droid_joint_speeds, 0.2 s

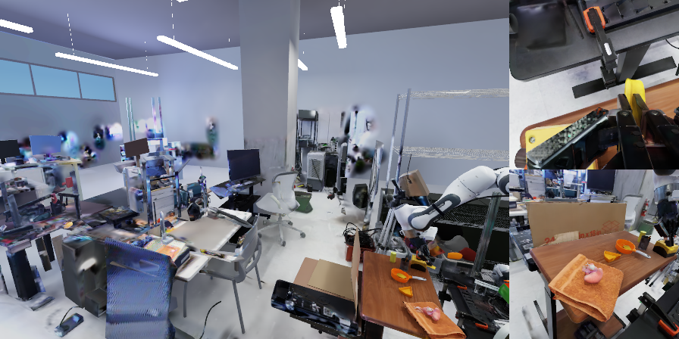R joints -2 27 -13 -115 3 111 -2, 439 -120 87, -50 9 -86, 25 97 -4, 9. Camera 747 1379 888, 46 -86 -22, -88 -47 0

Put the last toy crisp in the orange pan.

[0.01, 0.12, 0.04, 0.28, 0.13, -0.13, 0.13, 0.99]
